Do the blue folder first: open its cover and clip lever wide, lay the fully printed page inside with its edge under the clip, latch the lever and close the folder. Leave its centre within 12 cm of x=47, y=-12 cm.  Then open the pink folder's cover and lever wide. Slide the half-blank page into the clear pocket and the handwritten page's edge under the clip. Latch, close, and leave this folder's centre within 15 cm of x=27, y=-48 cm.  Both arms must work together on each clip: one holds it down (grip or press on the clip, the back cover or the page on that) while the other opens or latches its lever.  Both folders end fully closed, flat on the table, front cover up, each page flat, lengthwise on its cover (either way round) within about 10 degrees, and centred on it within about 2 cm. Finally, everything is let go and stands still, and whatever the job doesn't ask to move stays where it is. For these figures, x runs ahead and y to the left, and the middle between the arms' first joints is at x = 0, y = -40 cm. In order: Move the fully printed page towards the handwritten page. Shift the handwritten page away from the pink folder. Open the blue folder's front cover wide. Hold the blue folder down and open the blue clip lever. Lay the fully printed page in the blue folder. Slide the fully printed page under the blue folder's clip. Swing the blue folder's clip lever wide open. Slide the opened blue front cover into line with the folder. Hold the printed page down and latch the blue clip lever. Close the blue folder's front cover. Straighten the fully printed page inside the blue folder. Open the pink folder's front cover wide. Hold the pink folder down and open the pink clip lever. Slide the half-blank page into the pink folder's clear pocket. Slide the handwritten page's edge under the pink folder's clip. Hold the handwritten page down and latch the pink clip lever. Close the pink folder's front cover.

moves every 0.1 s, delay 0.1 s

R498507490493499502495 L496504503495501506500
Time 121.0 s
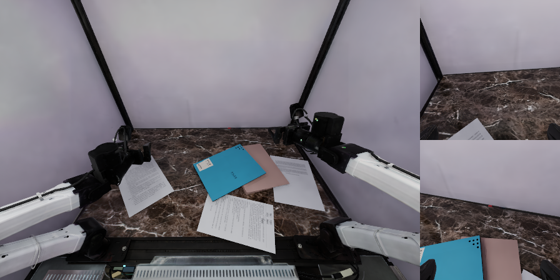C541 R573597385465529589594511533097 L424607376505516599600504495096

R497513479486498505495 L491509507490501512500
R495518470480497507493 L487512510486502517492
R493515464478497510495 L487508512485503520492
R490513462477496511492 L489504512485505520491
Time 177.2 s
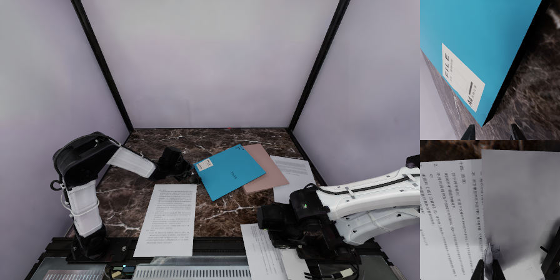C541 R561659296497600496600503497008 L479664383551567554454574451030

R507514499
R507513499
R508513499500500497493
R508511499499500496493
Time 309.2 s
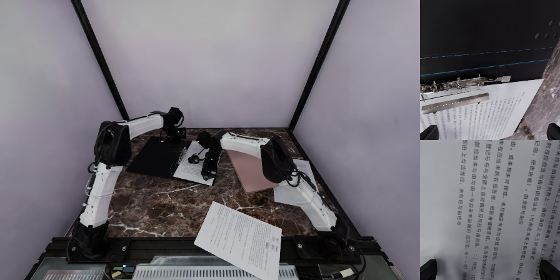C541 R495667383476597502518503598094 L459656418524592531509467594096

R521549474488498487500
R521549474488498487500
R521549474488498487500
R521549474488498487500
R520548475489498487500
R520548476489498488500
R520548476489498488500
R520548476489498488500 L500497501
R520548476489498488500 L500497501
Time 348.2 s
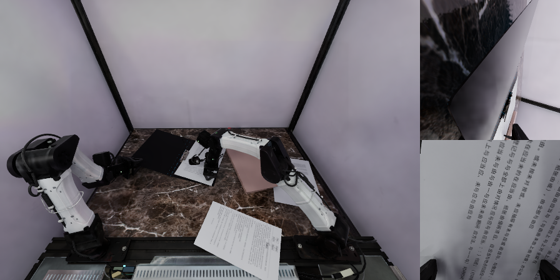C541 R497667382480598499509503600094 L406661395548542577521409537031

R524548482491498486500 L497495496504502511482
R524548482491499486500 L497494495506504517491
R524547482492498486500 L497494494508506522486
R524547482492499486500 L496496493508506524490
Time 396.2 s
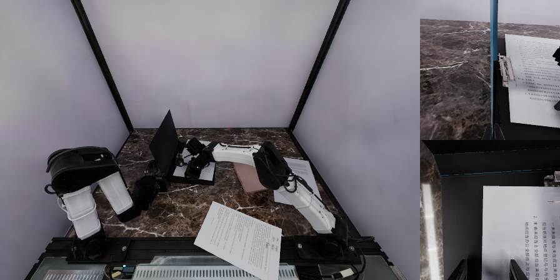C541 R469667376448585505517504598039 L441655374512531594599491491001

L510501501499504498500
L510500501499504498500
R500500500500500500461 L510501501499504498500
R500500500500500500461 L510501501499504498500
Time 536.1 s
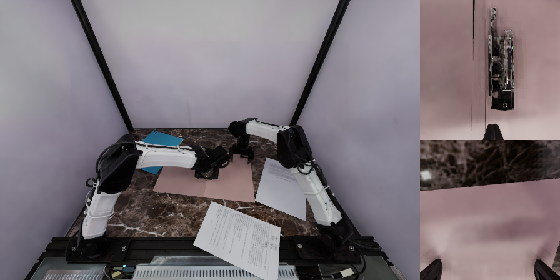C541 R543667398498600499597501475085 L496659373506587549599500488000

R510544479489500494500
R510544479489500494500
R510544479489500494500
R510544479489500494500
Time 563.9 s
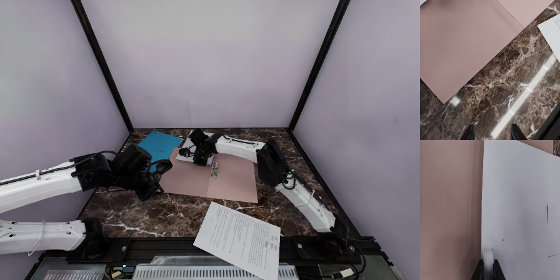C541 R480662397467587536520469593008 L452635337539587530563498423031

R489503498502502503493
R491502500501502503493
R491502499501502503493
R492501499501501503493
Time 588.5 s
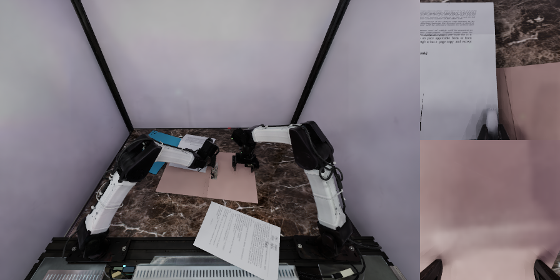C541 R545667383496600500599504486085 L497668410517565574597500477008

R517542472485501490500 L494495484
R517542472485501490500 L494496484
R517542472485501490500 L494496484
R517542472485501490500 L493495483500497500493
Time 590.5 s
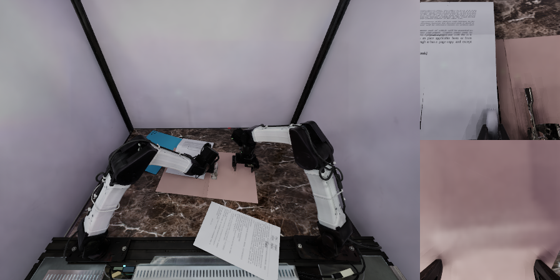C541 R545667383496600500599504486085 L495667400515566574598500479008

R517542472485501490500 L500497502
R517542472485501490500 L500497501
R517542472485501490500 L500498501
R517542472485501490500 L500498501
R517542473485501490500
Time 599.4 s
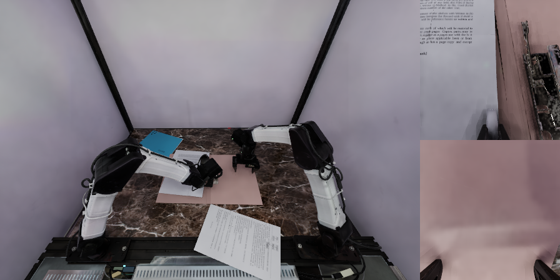C541 R545668382497600498599503486085 L491668375509577563599500487008

R514541478487501491500
R514541478488501491500
R514541478488501491500
R515542478487501491500
R514541477487501491500
R514542477487501491500 L502500505
R514541478487501491500 L502500509501501499493
R514542478487501491500 L503500514
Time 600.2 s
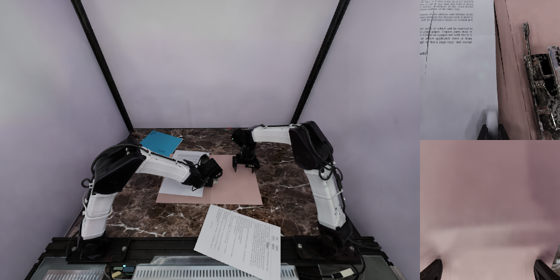C541 R545668382497600498599503486085 L491667375508577563599500487008

R514541478488501491500 L503500518502501499493
R514541478488501491500 L504501522503502499493
R515542477487501491500 L505501525503502499493
R515542477487501491500 L507503526504502498493
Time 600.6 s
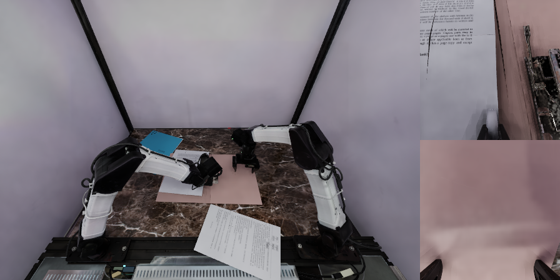C541 R545668382497600498599503485085 L491667376508577563599501486008

R515542476487500491500 L509503527504502497493
R515542476487500491500 L510503527505502496493
R515542475486500491500 L512501528506502496493
R515542475486500491500 L512500525506502495493
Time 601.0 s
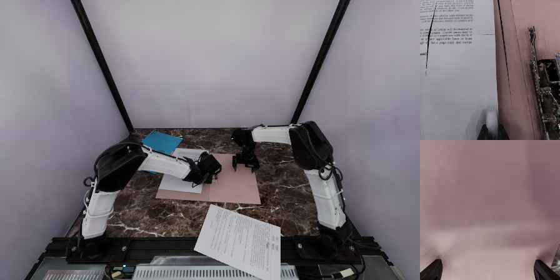C541 R545668383497600499599503485085 L490668380507577564599504485008

R515541474486500491500 L513500526506502494493
R515541474486500491500 L514499526506502494493
R515542473486500491500 L515499527507502493493
R515542473485500491500 L515499528507501493493
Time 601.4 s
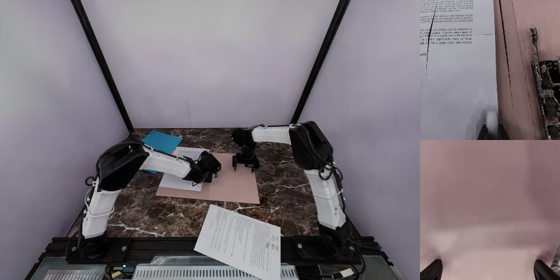C541 R545668383497600500599503484085 L490668382506576565599505484008

R515542472485500491500 L516499528507501492493
R515542472485499491500 L516498528507501492493
R515542472485499491500 L516498525506501492493
R514542471485499491500 L516498523506501492493
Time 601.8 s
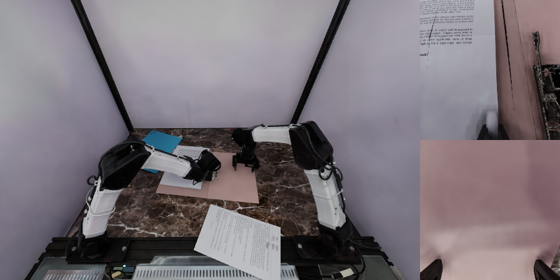C541 R546668383497600500599503483085 L490668385506574567598506484008

R514542471485499491500 L515499520505501492493
R514542471485499491500 L515498519505501492493
R514542471485499491500 L516498519505501491493
R514542471484499491500 L515498518505501491493
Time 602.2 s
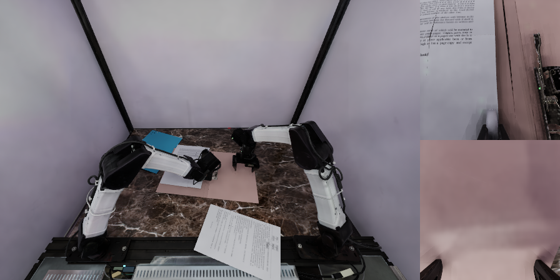C541 R546668383497600500599503483085 L490668386506574567598507483008

R514542471484499491500 L515498516504501491493
R514542470484498491500 L514498512503502492493
R513542469484498491500 L513498506502502493493
R513542469484498492500 L512498503501502494493
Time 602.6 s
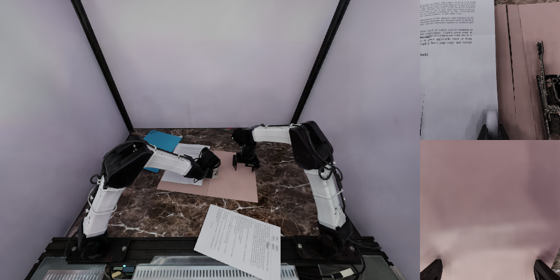C541 R546668384497600501598503483085 L491668390508571570599505484008

R514542469484498491500 L512498500501502495493
R514542469484498491500 L511498500500502495493
R513542469484498491500 L511498499500502495493
R513542469484498492500 L511498498500502495493
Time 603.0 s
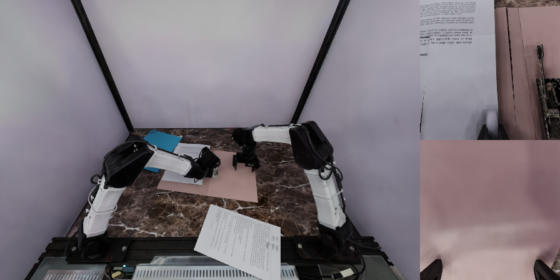C541 R546668384497600501598503483085 L491668391508571570599504484008

R514542470484498492500 L510498498500502496493
R514542469484498491500 L509499498500502496493
R513542469484498491500 L508499497499502497493
R513542469484498491500 L507499497499502497493
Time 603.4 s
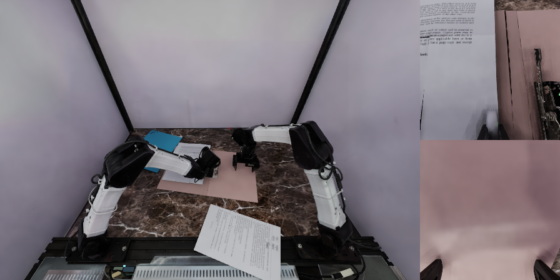C541 R546668384497600501598503483085 L492668392509570571599503484008

R513542469484498491500 L505499496
R514542469484498491500 L503499497
R513542469484498491500 L501499497
R514542470484498491500 L498500498
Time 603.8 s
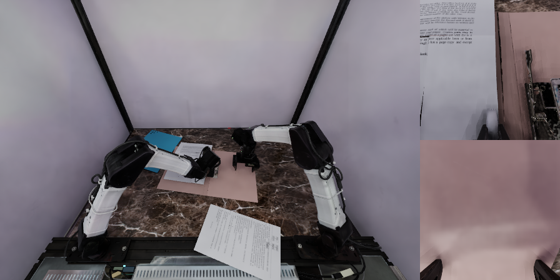C541 R546668384497600501598503483085 L494668392513570570598500482008

R514542470484498491500 L497500498
R514542470484498491500 L496500499
R514542469484498492500 L496499499
R514542469484498491500 L498499502
R513542469484498491500 L500498506500501502493
R513542469484498492500 L501498511501501502493
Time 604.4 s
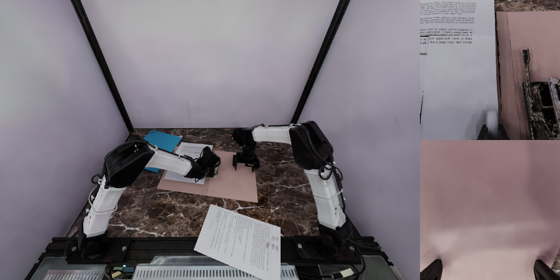C541 R546668384497600501598503483085 L494668391514570570598499482008

R513542469484498492500 L503498514
R514542469484498491500 L503500517502501501493
R513542469484498491500 L501500519
R513542469484498491500 L499500516
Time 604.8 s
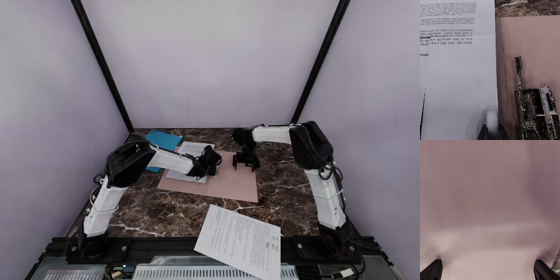C541 R546668384497600501598503483085 L497667394515570570598499480008

R514542469484498492500 L499499516503500501493
R514542470484498491500 L499500515503500502493
R514542469484498491500 L499500515503500502493
R513542469484498491500 L499500516503500501493
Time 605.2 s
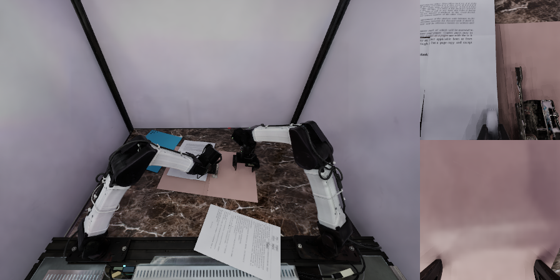C541 R546668384497600501598503483085 L497667396516570570598499479008

R513542469484498492500 L499499516
R514542469484498491500 L499499517
R514541469484498491500 L499499515
R513542469484498491500 L498500511
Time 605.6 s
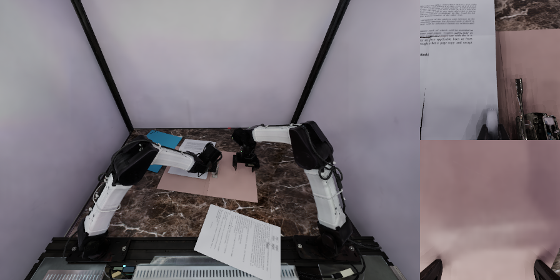C541 R546668384497600501598503483085 L498667400516569571598499479008

R514542469484498491500 L497501507
R514542469484498491500 L498501505
R514542470484498491500 L498501505
R514542469484498491500 L497501505
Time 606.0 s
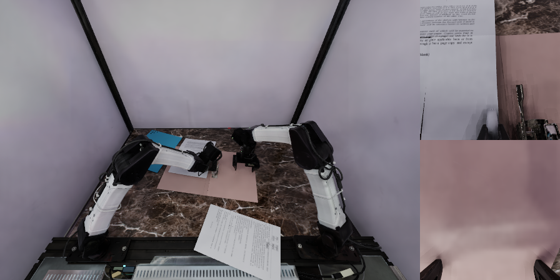C541 R546668384497600501598503483085 L498667401516569571598499479008

R514542469484498491500 L497500504
R513542469484498491500 L497499503
R514542469484498491500 L498499502
R514542469484498491500
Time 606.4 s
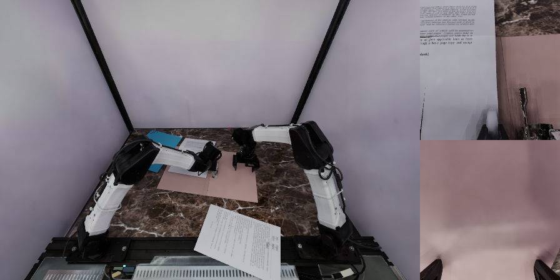C541 R546668384497600501598503483085 L498667402516569571598499479008

R514542470484498491500
R514542469484498491500
R514542469484498491500 L500499505
R514542469484498492500 L501499510
R514542469484498491500 L502499514
R514542469484498491500 L500501515
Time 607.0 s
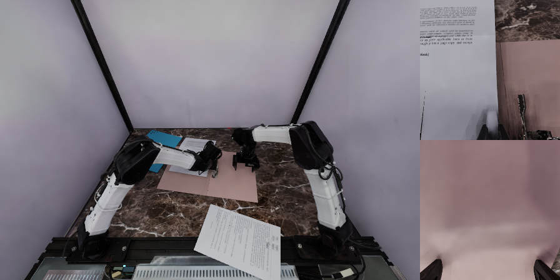C541 R546668384497600501598503483085 L499667404516567572598499479008

R513542469484498491500 L499503514
R513542469484498492500 L499504512498501502493
R514542469484498491500 L500505509498502503493
R514542469484498491500 L500505507497502502493
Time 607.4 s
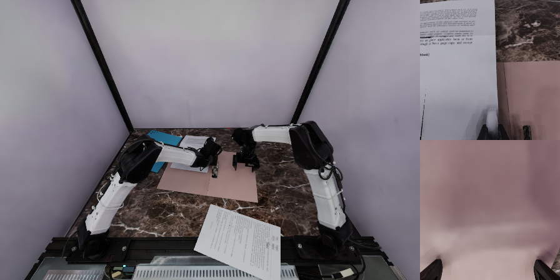C541 R546668384497600501598503483085 L499666410515566574598499481008

R513542469484498491500 L501506504497503502493
R514542469484498491500 L501506504496503502493
R514542469484498491500 L501506503496503502493
R514542470484498491500 L502506503496503501493
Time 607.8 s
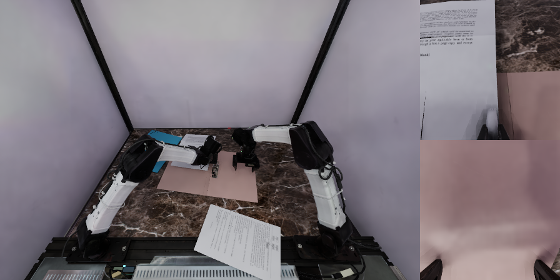C541 R546668384497600501598503483085 L499665413514565574598500481008

R514542469484498491500 L502506501496502501493
R514542469484498492500 L501507498496502501493
R513542469484498491500 L501507496496502501493
R513542469484498491500 L501506494496503501493
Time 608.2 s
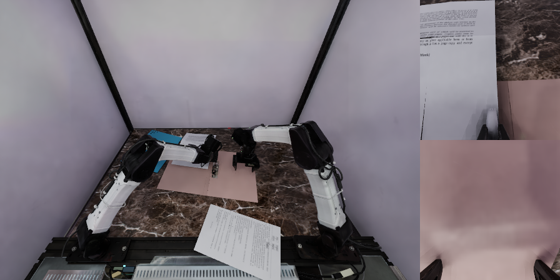C541 R546668384497600501598503483085 L499665415514565574598500481008

R513542469484498491500 L501506494496503501493
R514542470484498491500 L501506494496503501493
R514542470484498491500 L500505495496502501493
R514542469484498491500 L500503497
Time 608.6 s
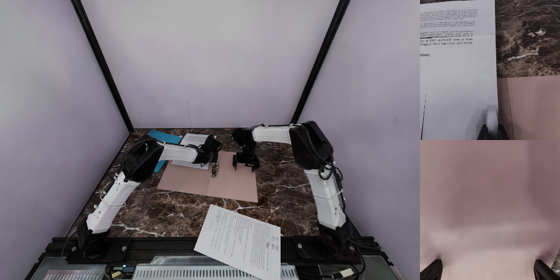C541 R546668384497600501598503483085 L499666415515567573598500480008

R513542469484498491500 L500502498
R514542469484498491500
R514542470484498491500
R514542470484498491500
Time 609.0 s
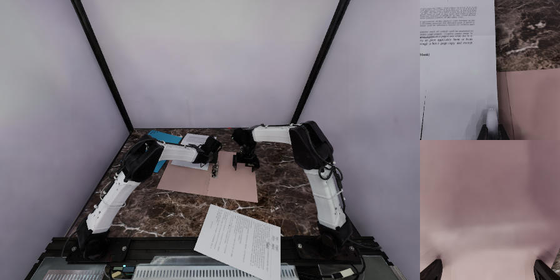C541 R546668384497600501598503483085 L499667414515569571598501478008

R514542469484498491500
R513542469484498491500 L500499498
R514542469484498492500 L499499495501499499493
R514541470484498491500 L499499494
R514542470484498491500 L498499491
R513542469484498491500 L497500488
R513542469484498492500 L497499487
R514542469484498491500 L495498486502499500493
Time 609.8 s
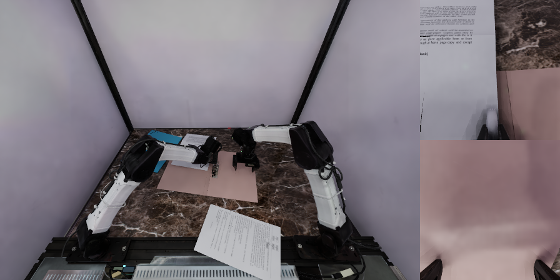C541 R546668384497600501598503483085 L499668414516568572598500478008

R513541469484498491500 L495498483
R513542469484498491500 L495498482
R514542469484498491500 L495498480
R514542470484498491500 L496499479
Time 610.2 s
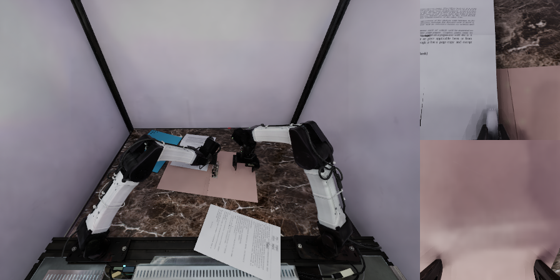C541 R546668384497600501598503483085 L498668413516567573598500479008

R514542470484498491500 L496499479500499501493
R514542469484498491500 L497499479
R514542469484498491500 L497499478
R513542469484498491500 L497499478500499500493
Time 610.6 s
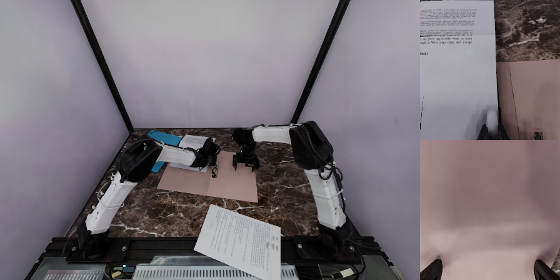C541 R546668384497600501598503483085 L498668410516566573598500479008

R514542469484498491500 L497499478
R514542469484498491500 L498499478
R514542470484498491500 L498498479
R514542470484498491500 L498499478500499500493
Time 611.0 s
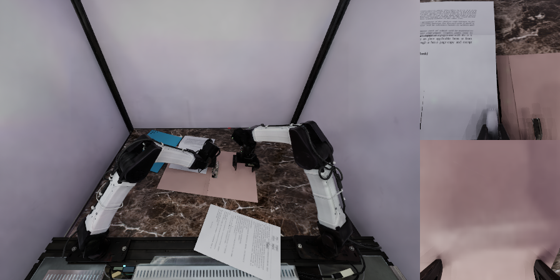C541 R546668384497600501598503483085 L497668408515566574598500479008

R514542469484498491500 L497499477
R514542469484498491500 L497499478
R514542469484498491500 L498499480
R514542469484498491500 L499499484
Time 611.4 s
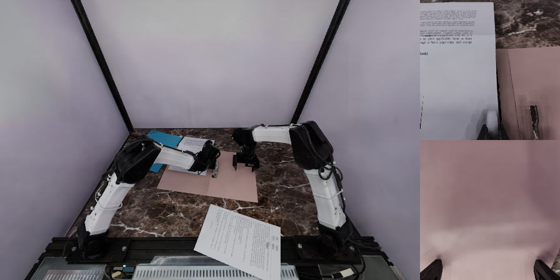C541 R546668384497600501598503483085 L497667405515565574598500480008

R514542469484498491500 L498499485
R514542469484498491500 L499499486
R514542470484498492500 L498499486
R514542469484498491500 L499499488
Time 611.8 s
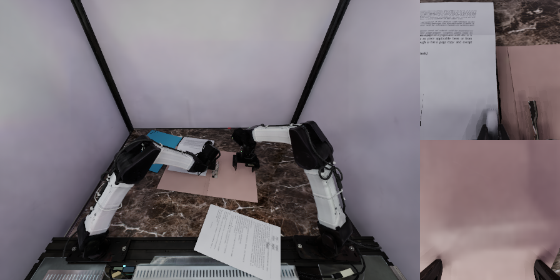C541 R546668384497600501598503483085 L497667404515565574598500480008

R513542469484498491500 L499499492
R513542469484498491500 L499499497
R514542469484498491500 L498499500
R514542470484498491500 L498499501
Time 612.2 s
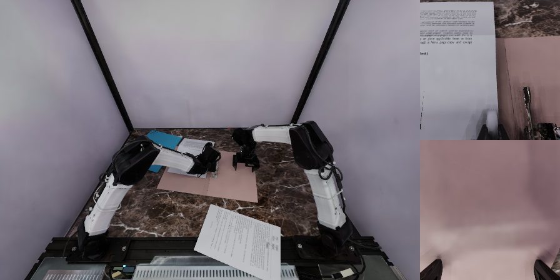C541 R546668384497600501598503483085 L497667401515566574598500480008

R514541469484498491500 L498499501
R513542469484498491500 L499499501
R513542469484498491500 L499499501
R514542469484498491500 L499498501
